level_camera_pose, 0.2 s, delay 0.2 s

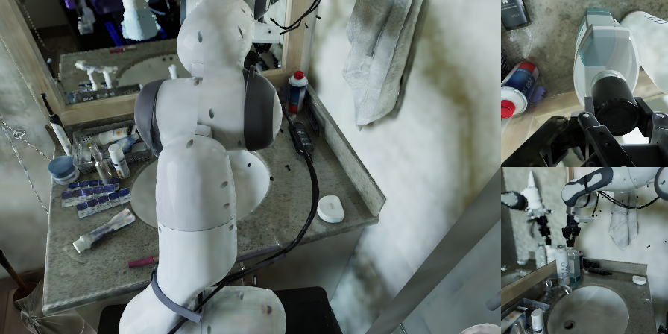R 0 593 950, -1 98 21, -100 -1 2, 42. Camera 853, 1 75 66, 100 -1 0
R500648488499598521400499502042

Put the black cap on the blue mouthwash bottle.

R500649488501598519400500504062
